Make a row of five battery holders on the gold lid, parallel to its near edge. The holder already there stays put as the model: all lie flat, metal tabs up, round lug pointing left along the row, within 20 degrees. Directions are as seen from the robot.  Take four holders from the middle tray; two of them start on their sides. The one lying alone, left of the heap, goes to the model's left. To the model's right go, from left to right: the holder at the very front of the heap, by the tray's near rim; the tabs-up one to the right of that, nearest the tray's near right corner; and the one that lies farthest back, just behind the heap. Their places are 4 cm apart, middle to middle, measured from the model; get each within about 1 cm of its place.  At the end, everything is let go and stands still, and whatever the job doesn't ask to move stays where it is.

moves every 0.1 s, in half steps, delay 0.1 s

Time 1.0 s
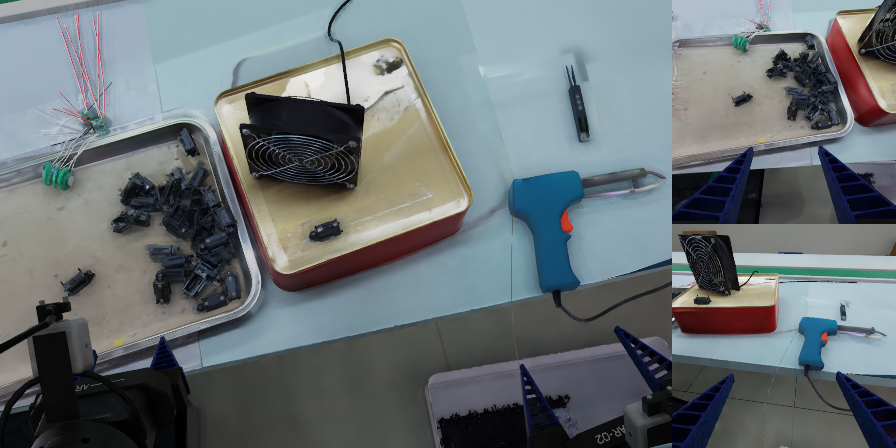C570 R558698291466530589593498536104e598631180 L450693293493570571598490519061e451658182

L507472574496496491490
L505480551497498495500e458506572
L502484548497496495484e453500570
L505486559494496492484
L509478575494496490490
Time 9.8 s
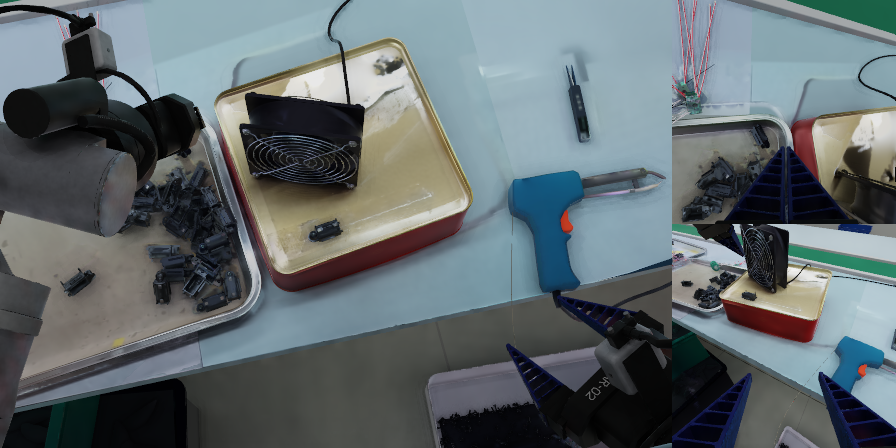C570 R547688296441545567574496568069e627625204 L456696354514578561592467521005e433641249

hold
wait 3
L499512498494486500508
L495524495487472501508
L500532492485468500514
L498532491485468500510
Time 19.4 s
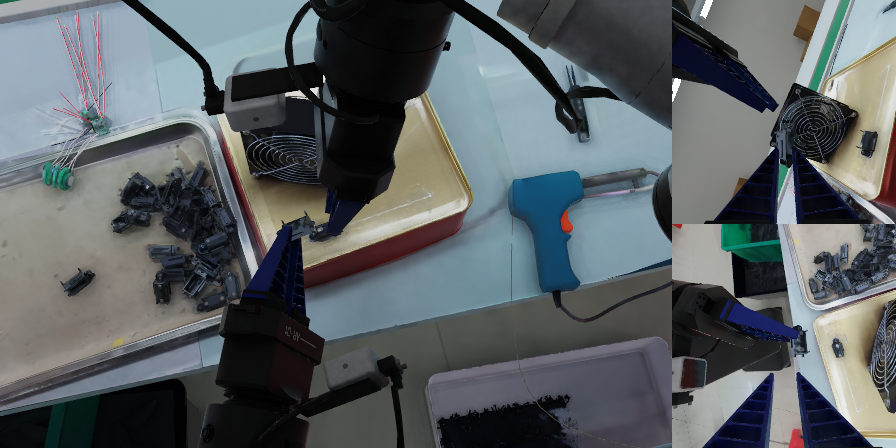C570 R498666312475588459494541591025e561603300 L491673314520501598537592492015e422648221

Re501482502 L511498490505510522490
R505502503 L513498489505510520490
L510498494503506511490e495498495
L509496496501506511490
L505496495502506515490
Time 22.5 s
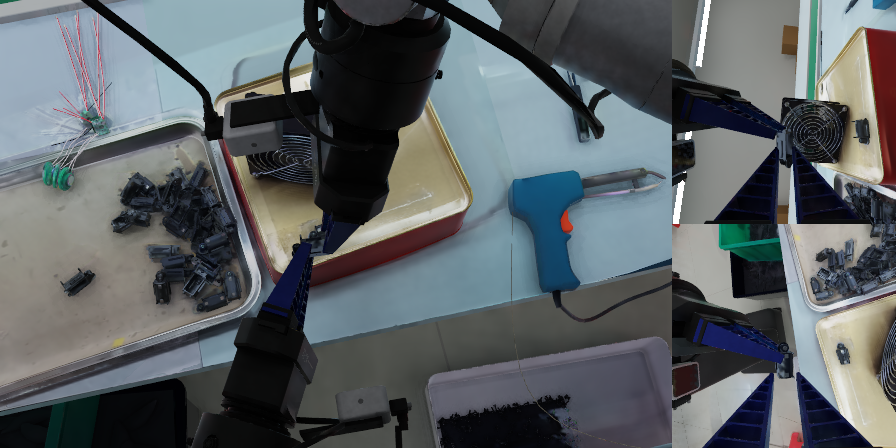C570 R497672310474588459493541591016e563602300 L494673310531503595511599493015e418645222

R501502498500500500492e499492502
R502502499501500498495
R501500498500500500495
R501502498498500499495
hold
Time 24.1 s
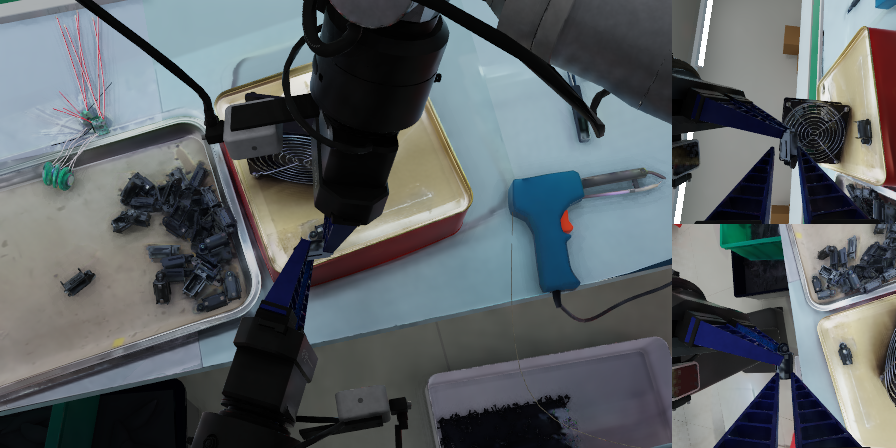C570 R498673310474588460492539592014e565601300 L494673309531502595511599494025e417644221

R547522535521490506490 L483504454487498501500
R554524539525488509490 L484504459477496500500
R544518530521490508490 L489498470482496497500
R544518528521488506490 L486504482480494497500
R549520535525486507490 L476514488473492499500
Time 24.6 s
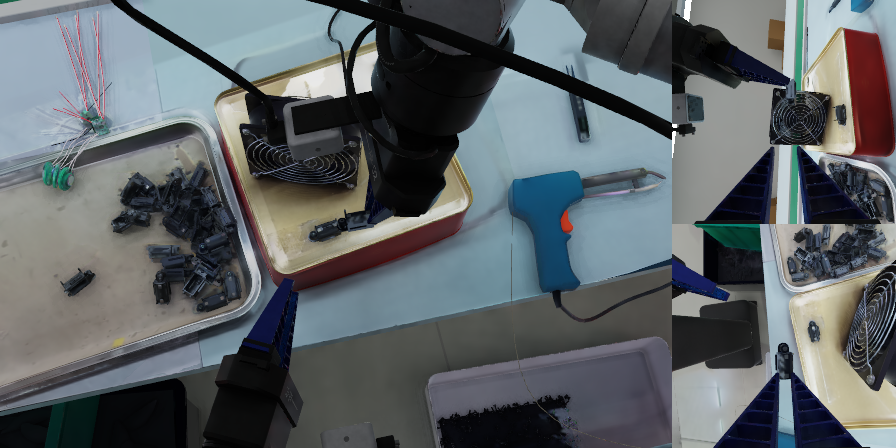C570 R509677319471593476481519596014e580601300 L490675300528518595511597479025e413641216

R547518533519490505490 L481506493479494501500
R542520528519490507490 L482506499479494501500
R548524537525488509490 L477514502473494499500
R546522531521490506490 L481508503480494499500
R539528525521490506490e551520480 L482508506479494501500e495490513
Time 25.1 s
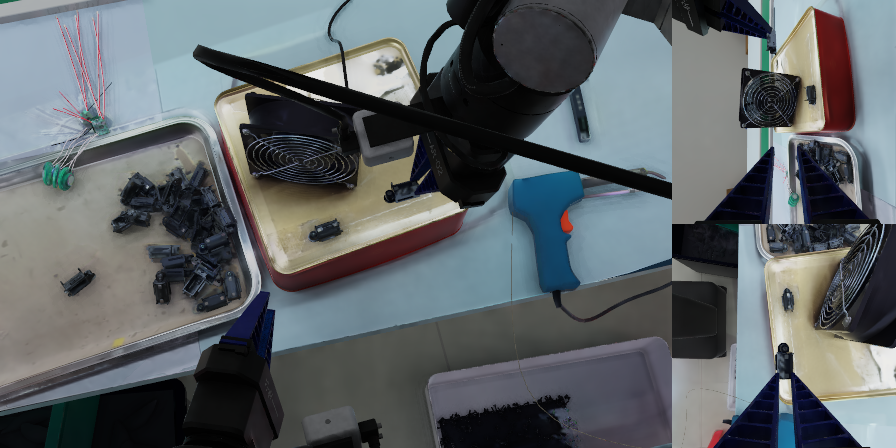C570 R521683329467594492472498596014e594602297 L484680299522539590513590458025e410637218

R541538531525486509490e554526475 L481516508473494501500
R537534524521490508490 L482506512480494499500
R523540516517492505490 L480510511477492500495
R512552509519490507490 L475520510468492502495
R513540499510494503490 L475516518467492502500
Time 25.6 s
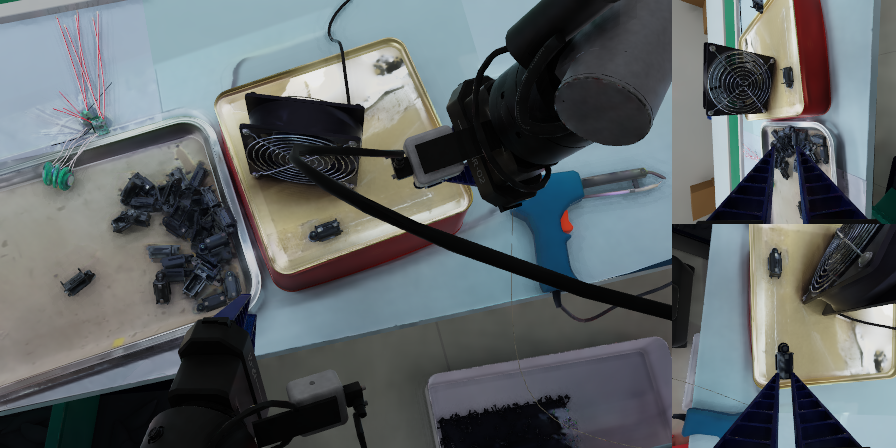C570 R528693335461592508463477590014e603605293 L479687299516562577516575436021e409632225

R507514496 L474518520467490500500
R498496501 L472522522467488502500
R498496501 L472524522466490504500
L475522524467490502500
L473524524467488502500e517488539
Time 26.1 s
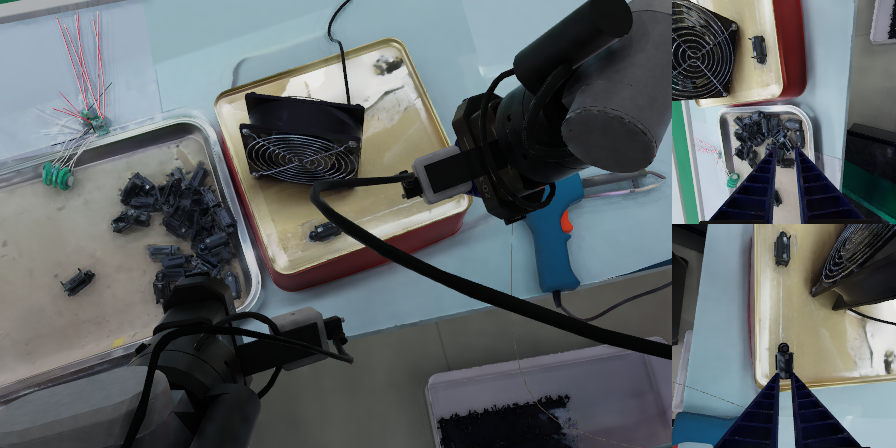C570 R529695334462592507463477590014e604607291 L474693301511583555521552417020e410626237

L473526524467488502500e521494539
L476528521465490501500
L476528521465490501500
L478530521467488502500
L481530518468488502500
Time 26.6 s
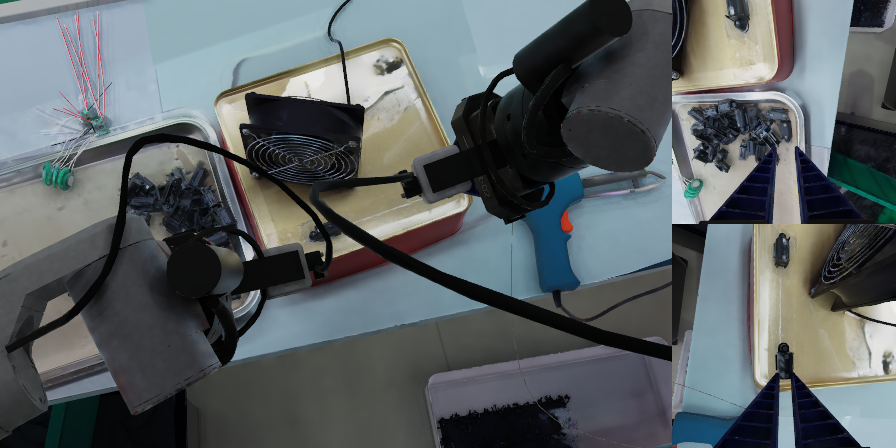C570 R529695334462592508463477590014e604607291 L468702305507597522529519406020e417624248

L484526512473490501500
L487522511477492500500
L492518508483494502500
L494514507489494501500
L497512503494496500500
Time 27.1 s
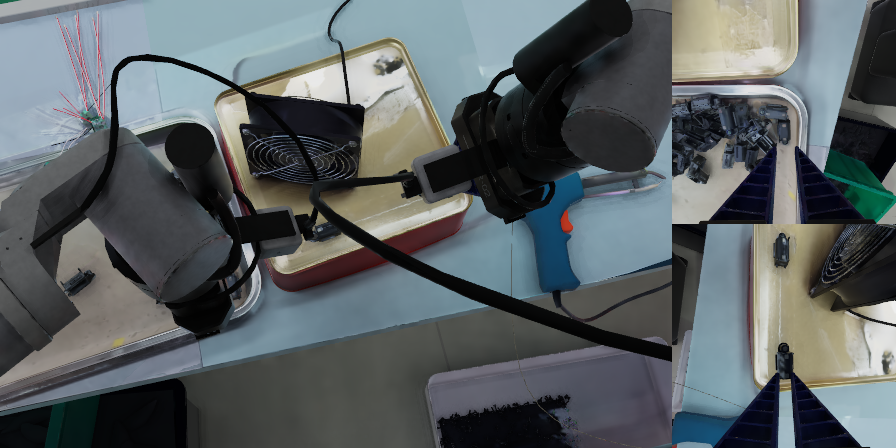C570 R529695334462592508463477590014e604607292 L466708306505600504535502406020e425625255

L496512501494498500500
L498512501494498500500
Re499490504 L496512501493498502500
Re499488504 L498510501491498502500
L498506501
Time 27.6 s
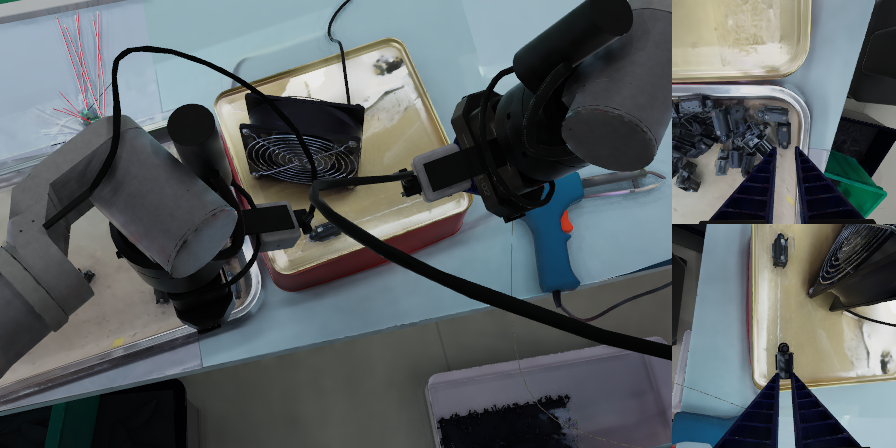C570 R529694335462592508463477590013e604606292 L466711306505600497536496407020e428625257

L497502503
hold
hold
hold
hold
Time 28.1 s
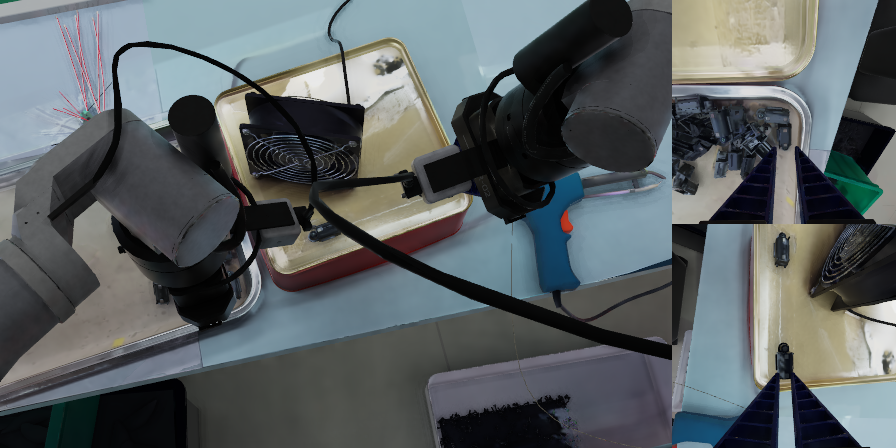C570 R529695334462592508463477590013e604606292 L466711306505600497537495407020e429626258

hold
R500506500 L500504500
R500510500 L502508501501502502500
R502512501500502500490 L504510501
R502512501 L504508501
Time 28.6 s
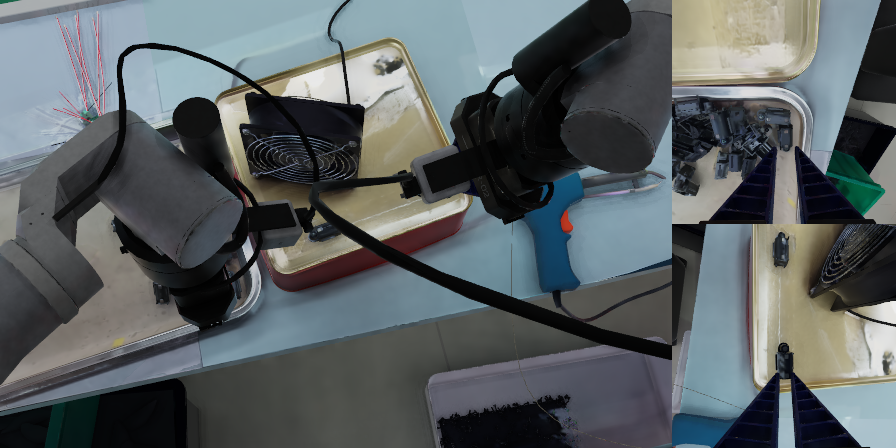C570 R529696335461592508463477590013e604606292 L466712306504600497536496407020e430626258

R502512501 L500508500
R502514499 L498510499
R502514499 L501512498
R501512498 L501510498
R500512500 L501510498
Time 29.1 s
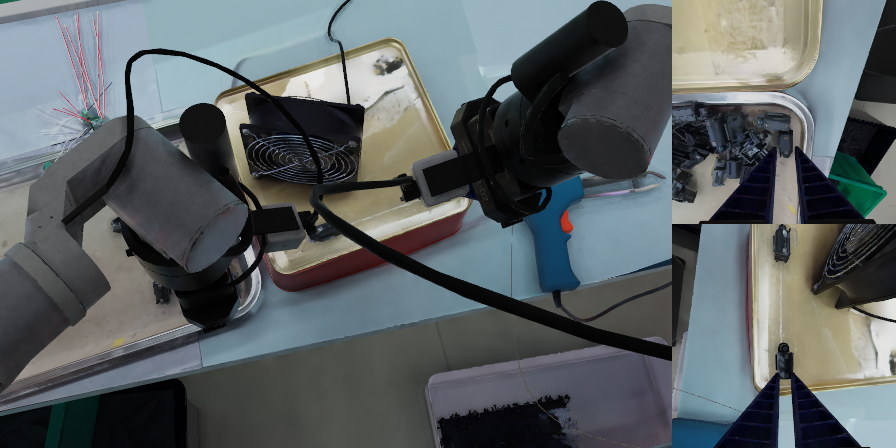C570 R529698335461592508464477590013e603607292 L466714307504600497536496407020e431627258

R502514501 L498510499
R502514499 L498512499
R502510499 L500510500
R501506498500502500514 L501506498499500502487
R500504500500502500509 L501502498498500501488
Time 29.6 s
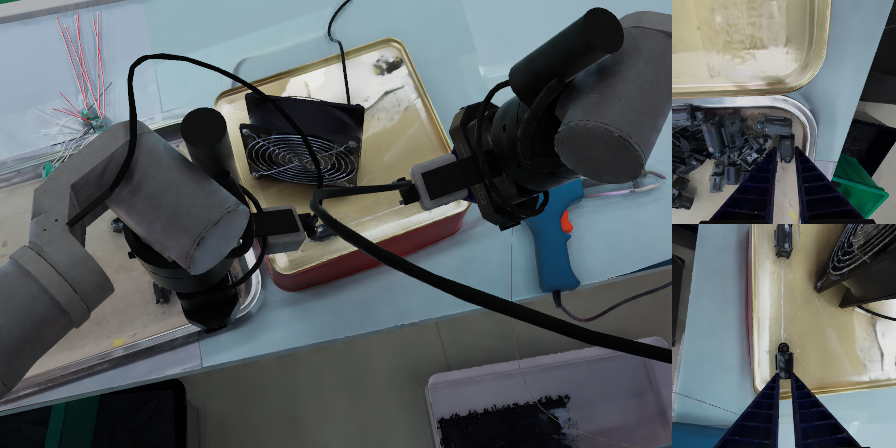C570 R529700335461592508464477590014e603608292 L466716307503600497536496407017e431627258

R501504498500500500506 L499500498498500499494
R501504498 L498500499500500500495
R501504498 L498500499500500500495
L502500501500500500495
hold
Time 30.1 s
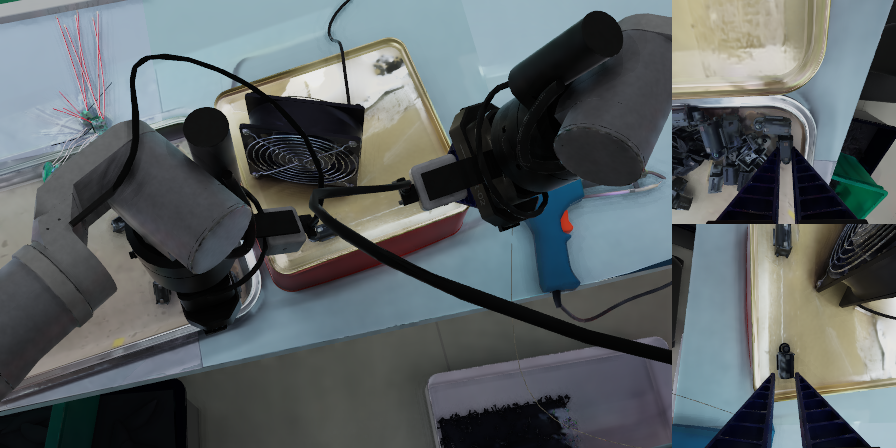C570 R529700335461592509464477590022e604608292 L466716306503600497536496407013e432627258

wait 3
R500480500
R502460501
R523438500500514500500 L497482497
R543428493500526500500 L493462494
R554450489500528500500 L498438501508500500490
R551472488499526502500 L507428504515500500490
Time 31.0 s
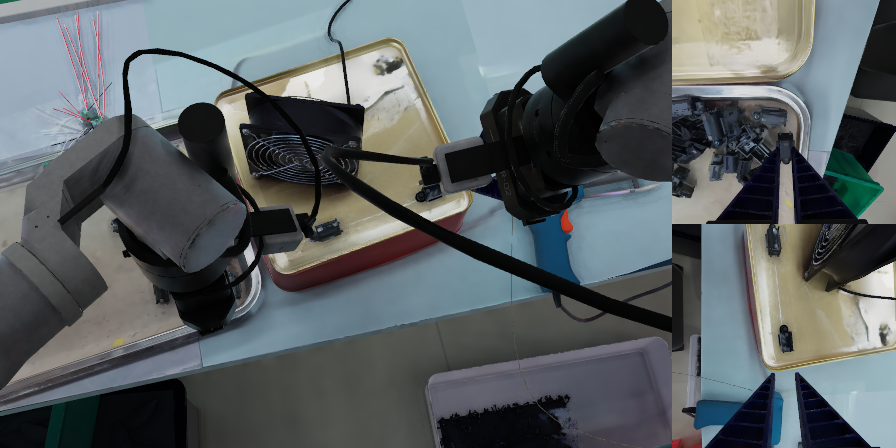C570 R536689333463592513476478595022e610601289 L465711306503600497537496407013e430626258

R549486486498524501500 L511430505515502500490
R544490491500522500500 L528442511514504502490
R537492491500522500500 L544448522516504502490
R538494489498524499500 L556450525518504501490
R524496494500516500500 L535466515512502501490
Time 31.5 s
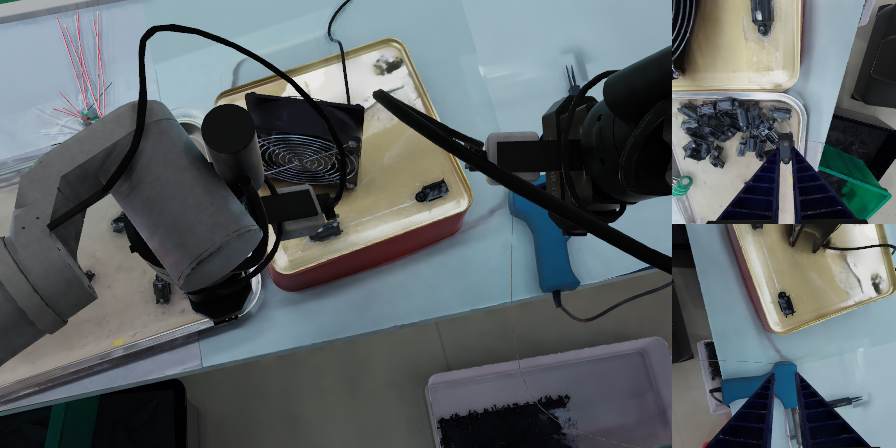C570 R549686330467592520501479598022e619595282 L473695309502599512536510407013e427621259

R524496496499514502500 L541476517510502501490
R529496493498520501500 L551476526514500502490
R537496493498524499500 L567472528516502500490
R520496495500516500500 L541482517510502501490
R522496495500516500500 L543490517512504501490
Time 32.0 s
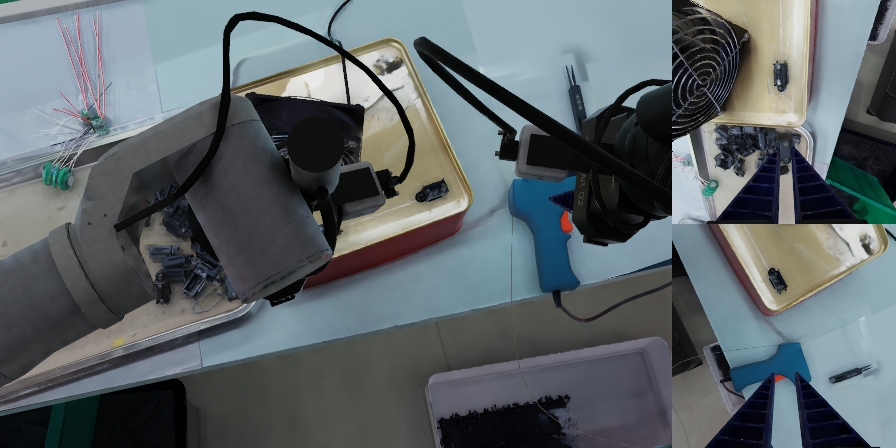C570 R555686329470592524516480597022e623593279 L485689315502598522536520409013e434620264

R524496494500520500500 L553492526516502502490
R531496494500524500500 L571490529516502500490
R520498495500516500500 L542494521510500501490
R519498497498516499500 L541504519510502503490
R524496496498520501500 L551510528514500504490
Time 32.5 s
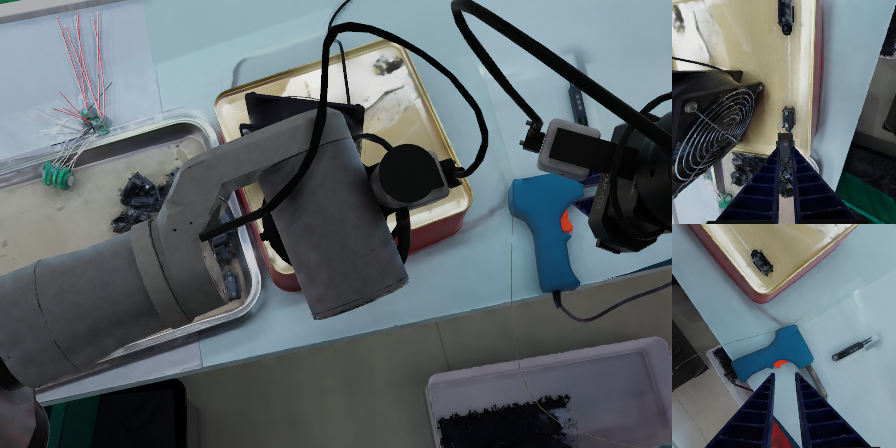C570 R561686328474593528531481593022e625591276 L497688320501595533535530411013e442620267

R528496497500522500500 L562512524514502502490
R519498497500516500500 L536508520510500501490
R518496494500516500500 L520518511506500500490
R522494495500520500500 L514526510506500502490
R520496495498518499500 L512530503506500502490
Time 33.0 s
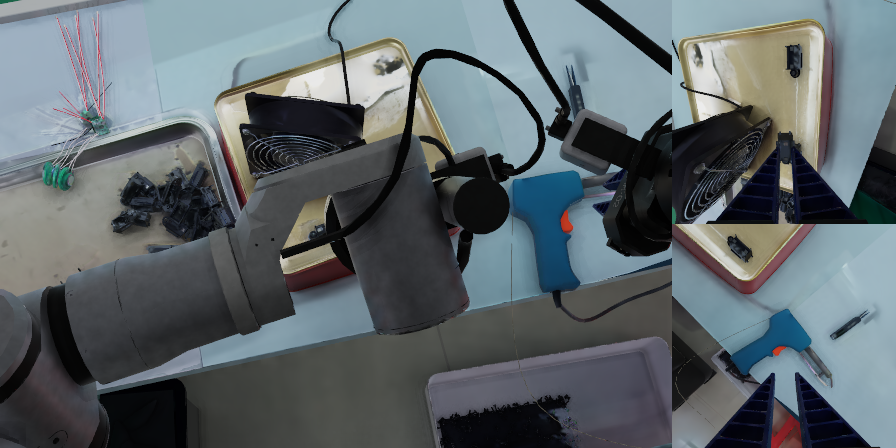C570 R567685326480593532549482585022e627589273 L508692326500591542534540415013e451623269

R517496498498516499500e506504491 L508524502
R510496501500510500500e506506493 L504516501
R509496498500510500500 L502506501
R511496497500512500500
R513496499500512500500
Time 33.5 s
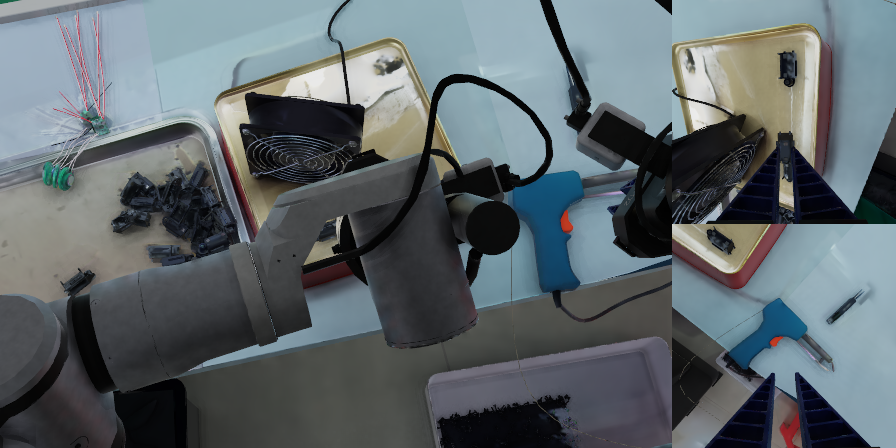C570 R570685326483593532558482580022e628589272 L509695326500590544534541415013e453625268

R511496499500510500500 Le497488505
R511496499500510500500 Le497488505
R513496499500510500500 L497498503
R510496501500510500500
R506496502
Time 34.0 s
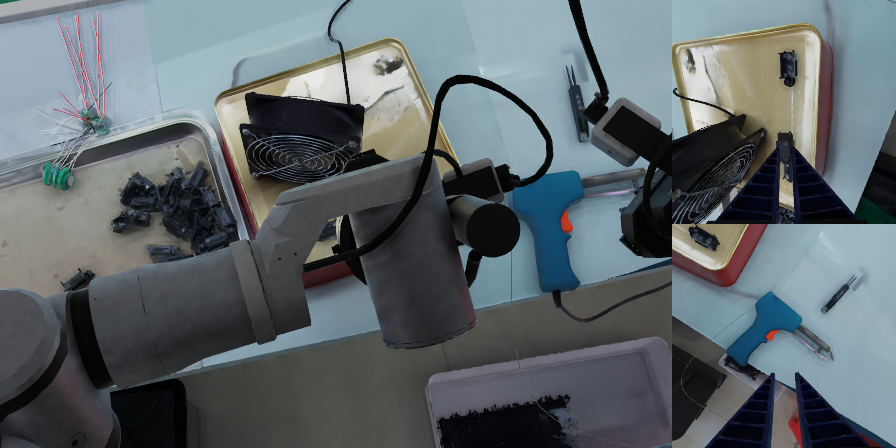C570 R573685325487593533566483574022e628589271 L509695326500590544534541415013e453623269

hold
hold
hold
hold
hold
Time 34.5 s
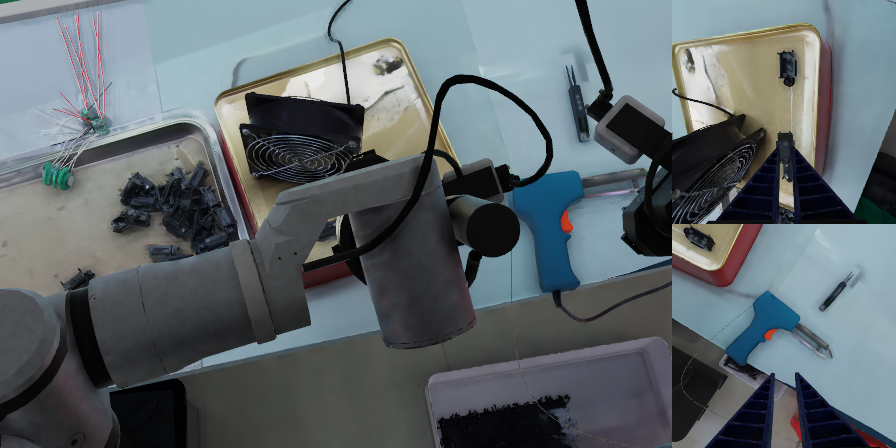C570 R573684325487593534566483573022e628588271 L509695326500590544534541415013e453623269

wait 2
L498504501
L496508501
L496512501
L496510499499500502490
L498510499
L501512498
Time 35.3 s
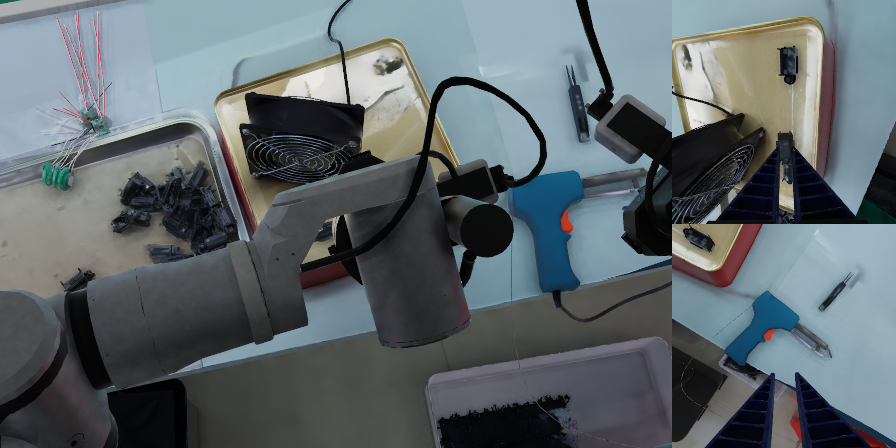C570 R573684325487593534566483573022e628588271 L508697326499590544534541416013e453624269

L500514500
L501510498
L501510498
L502512499
L502514499e505496503
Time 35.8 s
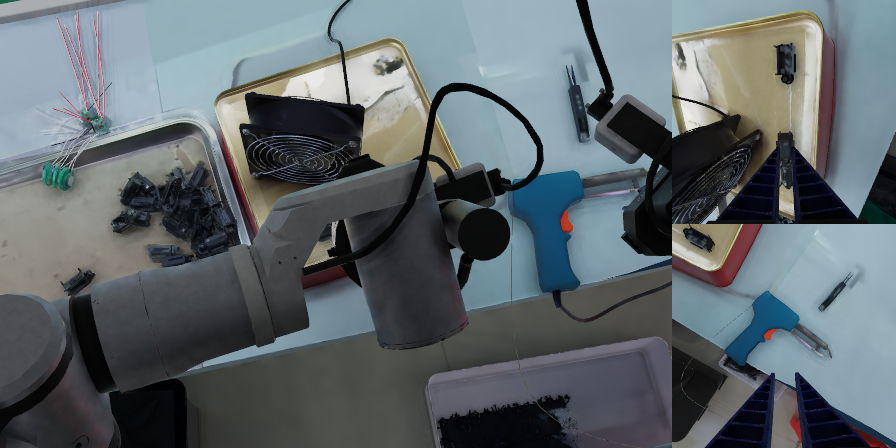C570 R573684325487593534566483573022e628588271 L508700327499590544534541416013e454624268

L502508499e505494503
L500502500499500502514
L498500499499500502507
L501500498499502502505
hold
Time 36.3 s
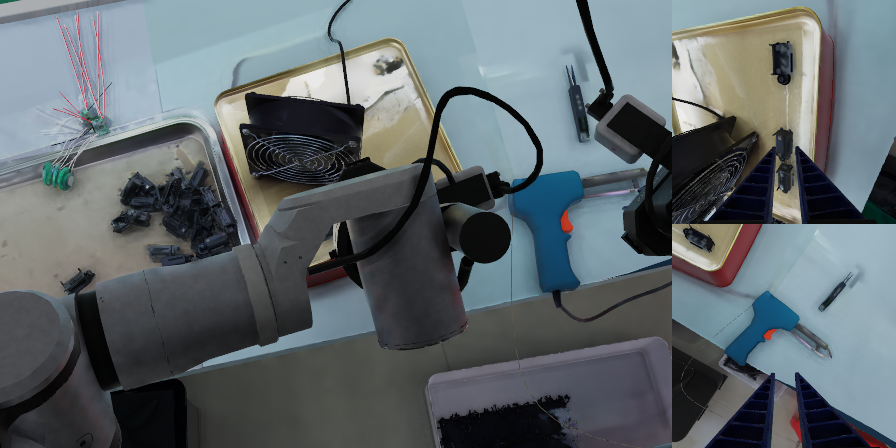C570 R573684325487593534566483573022e628588271 L508701326499590543534541415021e454624269

hold
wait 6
L500480500
L500462500
L497446503500484492500
L494444500498470485500
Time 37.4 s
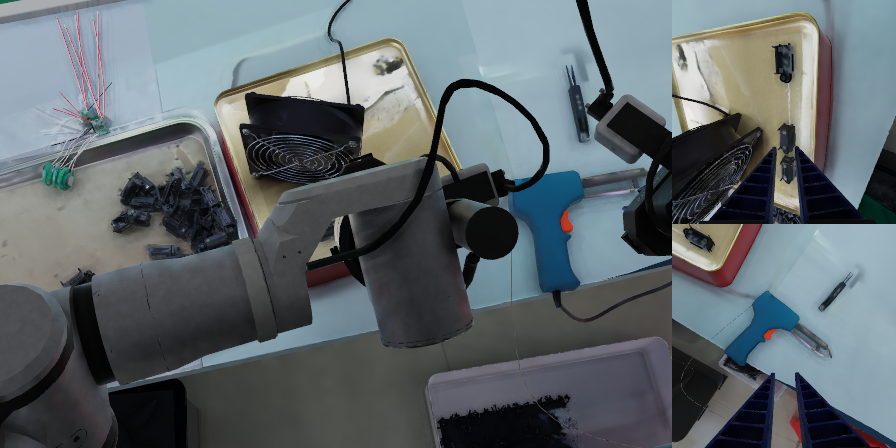C570 R573684325487593534566483573022e628588271 L508695326498591542537540416021e452622269

L483448495498466483500
L473454491498466483500
L463472482496466482500
L456484478496466482500
L450498477496466482500
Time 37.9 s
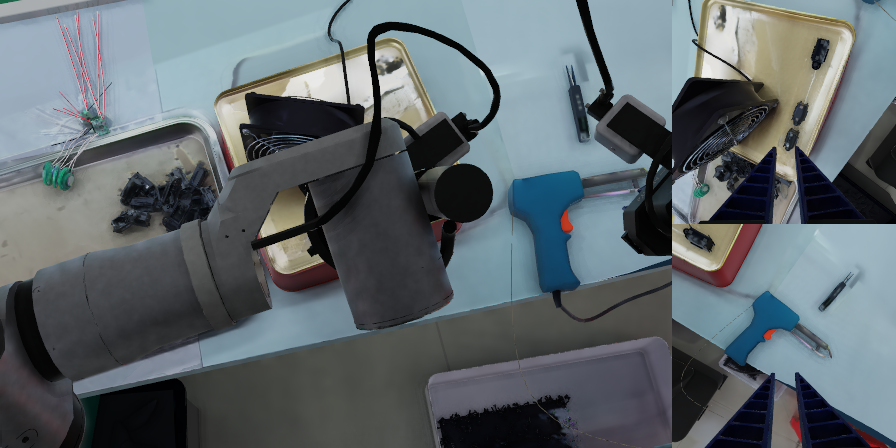C570 R573684325487593534566483573022e628588271 L500685322499592539567530432021e445621268

L452504477496466482500
L453512475494464484500
L455516476494464482500
L454520478496466482500
L454522478496466482500e453510467
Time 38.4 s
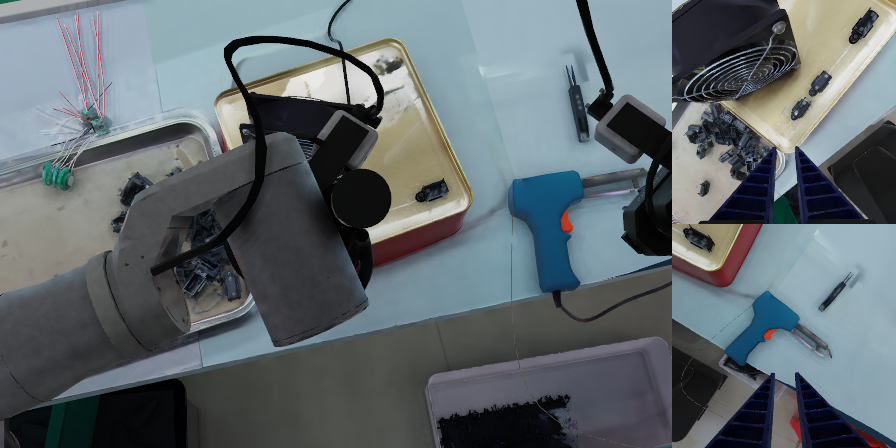C570 R573684325487593534566483573022e628588271 L488688316501593536588516455021e433625261

L458524479496464482500e457510466
L458528481496466484500
L460532479496466484500
L459534481496464482500
L461536482496464482500
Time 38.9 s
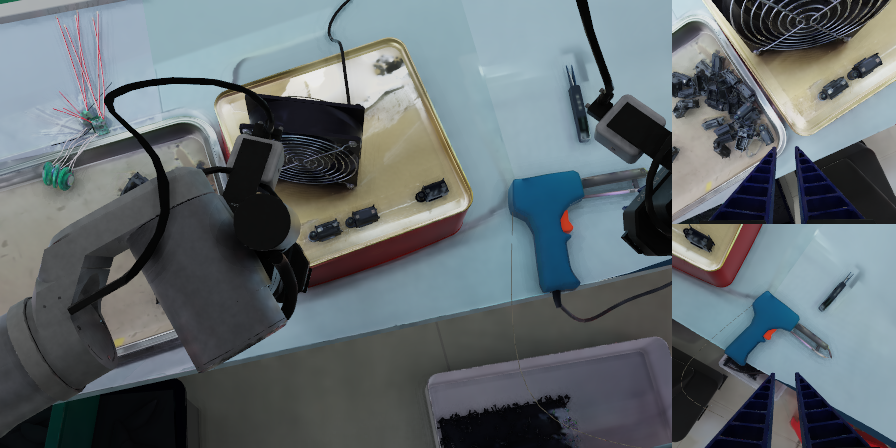C570 R573684325487593534566483573022e628588271 L478696311505594533599500485021e424629251

L463538484496464484500
L478524490498480491500
L481522493498482491500
L483526495499478489500
L479530492498478491500
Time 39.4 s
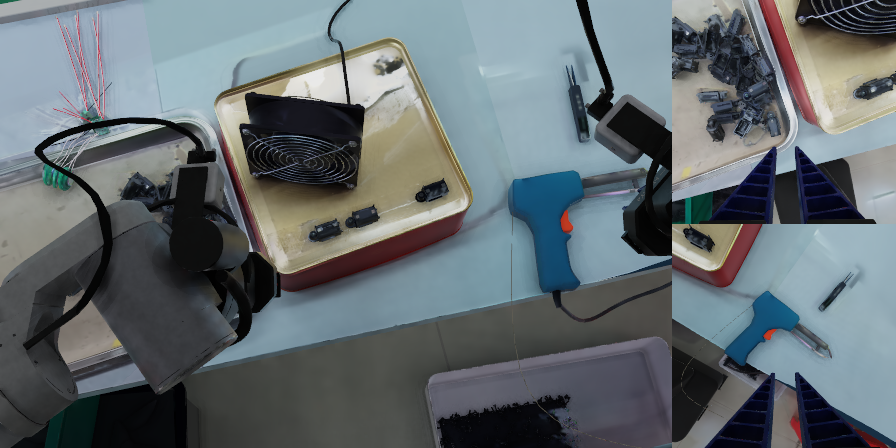C570 R573684325487593534566483573022e628588271 L473703308508594532599489507021e420633244

L485518496499486496500
L489514501499490496500
L493516502499490496500
L492518500499490498500
L496514501499492498500
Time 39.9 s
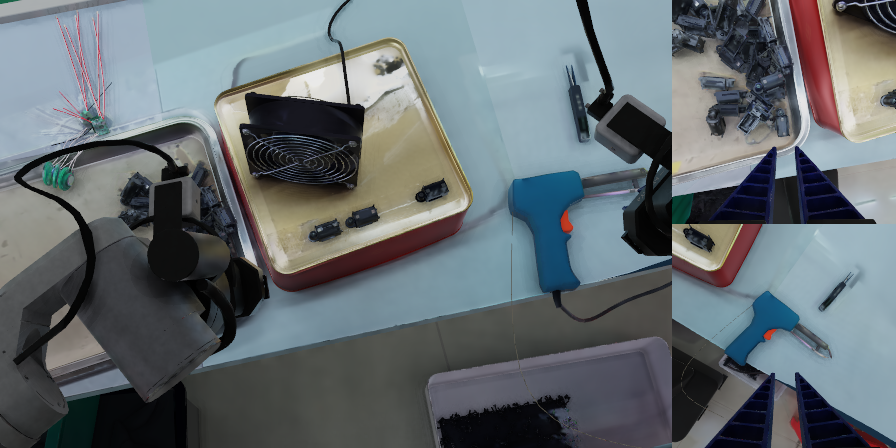C570 R573684325487593534566483573022e628588271 L471707308508594532598486516021e419636240

L496512501499494498500
L496512501499494496500
L496512501501492496500e504514486
L494512498501492498500e505514489
L496508499
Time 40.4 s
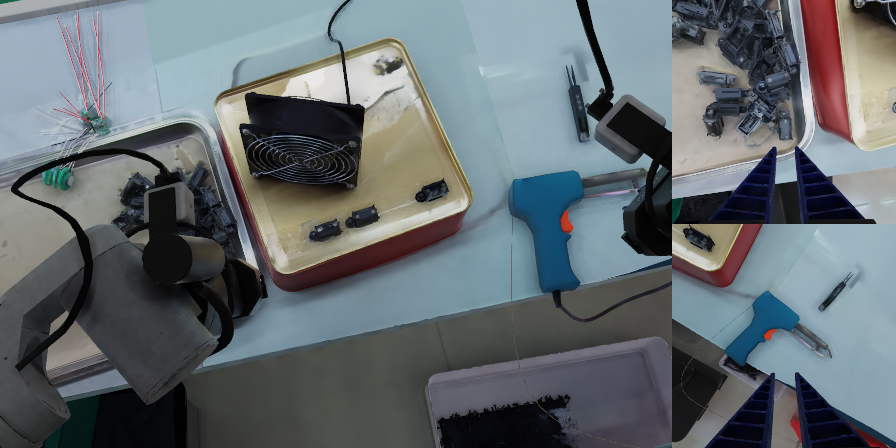C570 R573684325487593534566483573022e628588271 L471710307509594532597484520021e420637239

L496502501
L497500503
hold
hold
L495500503
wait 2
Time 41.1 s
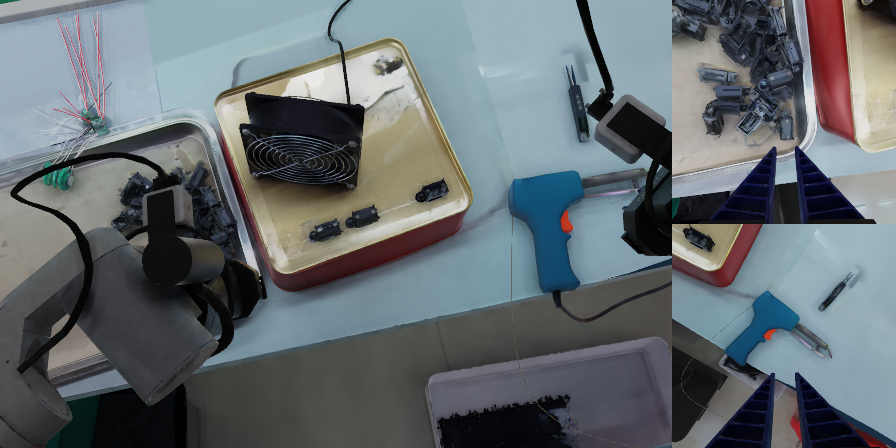C570 R573684325487593534566483573022e628588271 L470710308509594532596483522021e420638238

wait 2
L499506502499498498500
L501508504498496493500
L503510503496496491500
L503510503498498493500
L501512502499498496500
L503510503
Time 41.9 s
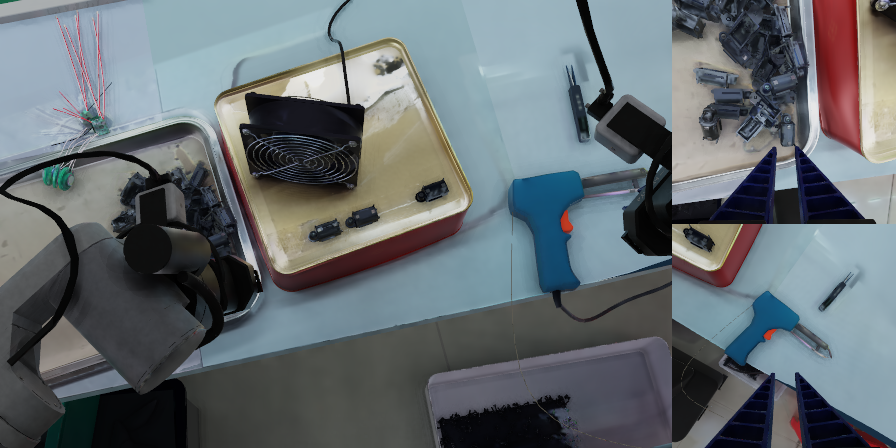C570 R573684325487593534566483573022e628588271 L470712309513594531594479525021e420639238

L504510501
L505510503
L503512503
L504512501
L504512501
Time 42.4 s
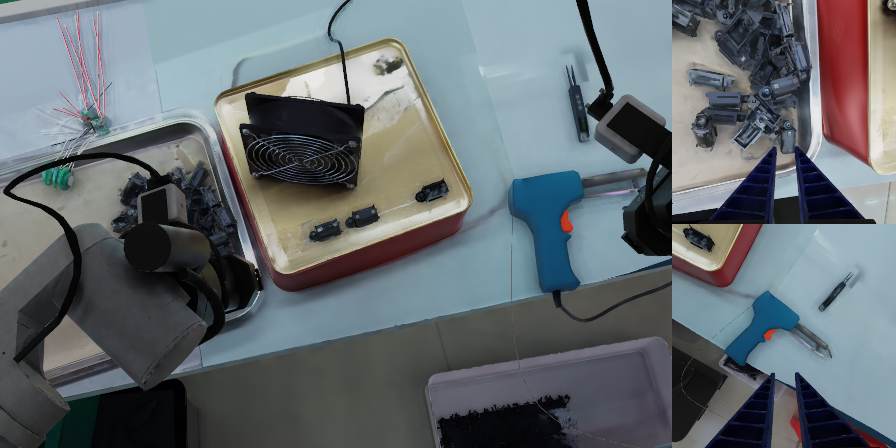C570 R573684325487593534566483573022e628588271 L470715310513594531594478526021e421640238

L506512502
L504506499498500499487
L502502499498500499487
L502500499498502499493
L502500499500502500494
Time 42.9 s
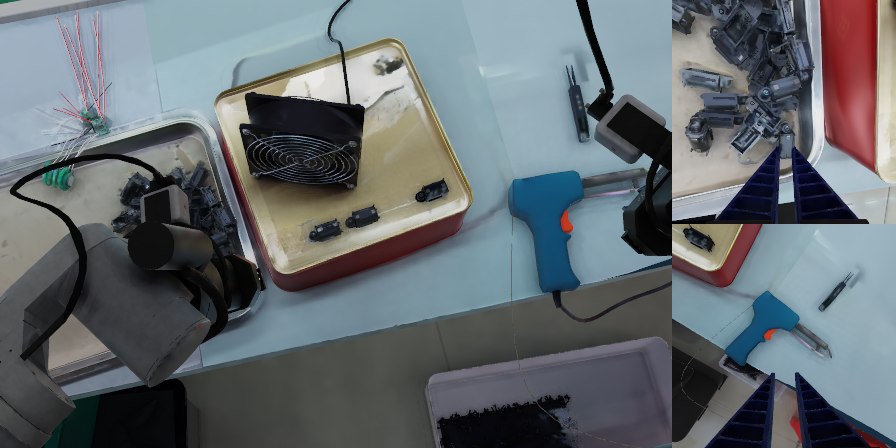C570 R573684325487593534566483573022e628588271 L471716310513594530594478526014e422640238

L502500501500500500494
hold
hold
hold
hold
